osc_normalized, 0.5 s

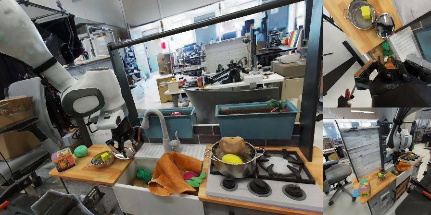R 617 -9 195, 13 7 -99, 86 -50 8, 46. Camera 188 -407 537, 85 42 -31, 38 -90 -20

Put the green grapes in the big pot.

[-0.001, -0.004, -0.313, 0.046, -0.142, -0.004, -0.03]
